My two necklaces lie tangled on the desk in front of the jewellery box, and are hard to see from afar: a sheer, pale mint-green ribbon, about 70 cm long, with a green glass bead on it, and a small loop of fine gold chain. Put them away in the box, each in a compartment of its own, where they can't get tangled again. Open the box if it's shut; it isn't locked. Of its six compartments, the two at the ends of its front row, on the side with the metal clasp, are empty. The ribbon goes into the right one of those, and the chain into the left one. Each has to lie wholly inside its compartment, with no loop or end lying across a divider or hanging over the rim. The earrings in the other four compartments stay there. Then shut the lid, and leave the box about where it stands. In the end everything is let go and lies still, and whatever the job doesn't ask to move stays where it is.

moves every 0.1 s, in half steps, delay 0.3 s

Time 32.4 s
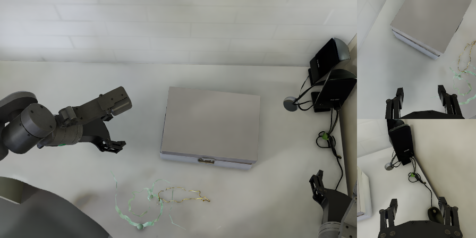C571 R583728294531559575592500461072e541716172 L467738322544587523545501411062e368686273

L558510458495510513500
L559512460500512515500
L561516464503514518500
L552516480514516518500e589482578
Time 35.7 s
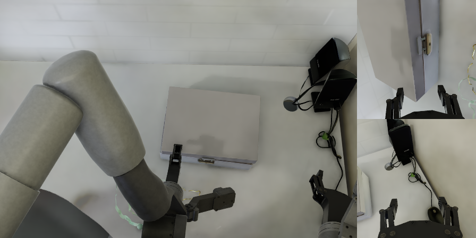C571 R583728294531559575592500461072e541716172 L499756312509574567490568427061e463650312

L504508526511502500500
L501502517
L500496511
L498492512e484502513
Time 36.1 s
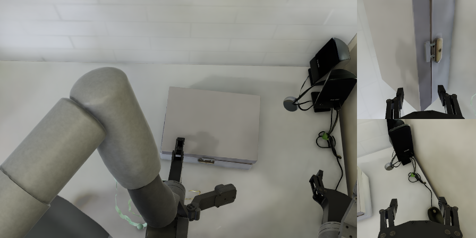C571 R583728294531559575592500461072e541716172 L501759318510565576492576436061e472650306

L499492507e482502514
L498494505
L500492504
L500488506
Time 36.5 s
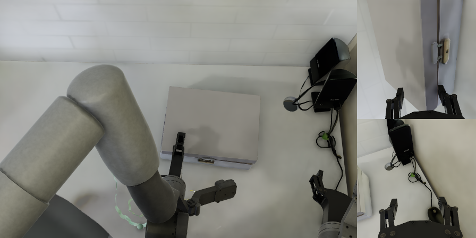C571 R583728294531559575592500461072e541716172 L501758321510564576491577437061e471650307

L501482508
L502478510
L501478508
L501478508e485490511
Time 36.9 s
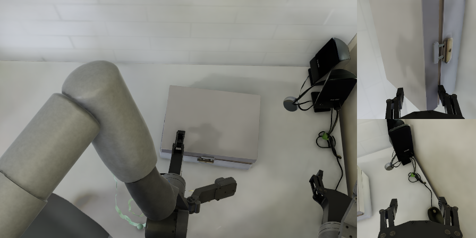C571 R583728294531559575592500461072e541716172 L501756322510564576491576436061e469649308

L502486504e487498510
L501494502
hold
hold
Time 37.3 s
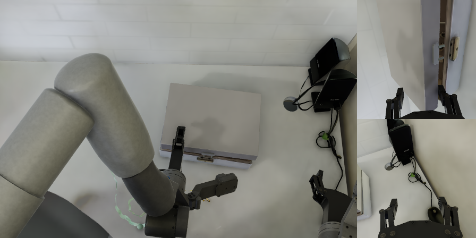C571 R583728294531559575592500461072e541716172 L501752323510564576491577436061e468646309

hold
L501488508498500501495
L502478514498502501495
L504456531494502500491e444466528
L506440541487502501493e423450534
L509432553482500499490
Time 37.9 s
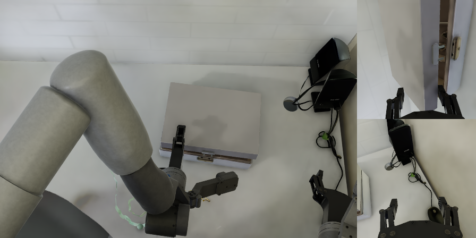C571 R583728294531559575592500461072e541716172 L501751324510565575491576436059e465644310

L512430554480500500493
L519436566478500500493
L525444574478500498500e420480516
L523456577480498498500e435498516
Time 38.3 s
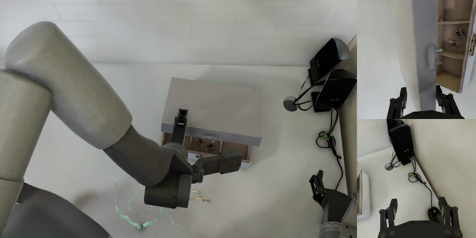C571 R583728294531559575592500461072e541716172 L502740331511573567488568428049e452634315

L522470569480496498500
L518480553485498500500
L520484559488498498500
L520492563485500500500
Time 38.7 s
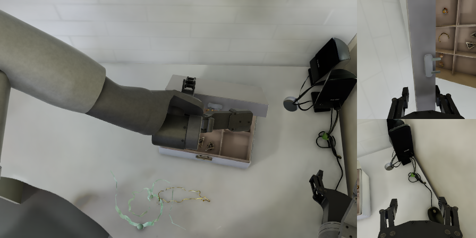C571 R583728294531559575592500461072e541716172 L507731345511583554486555418044e439628317

L516494558487500499500
L517500560487498501500
L520508563484500502500
L517508556487498501500e523528503
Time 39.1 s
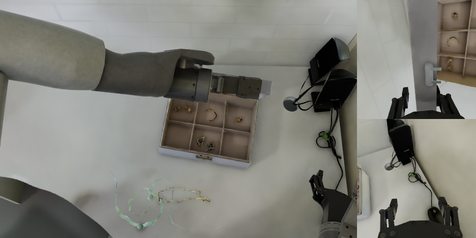C571 R583728294531559575592500461072e541716172 L511728356512589545486546412044e439627317

L512512554487498501500e520540507
L513522547481498501500
L509514533489498500500
L504498520494500502500
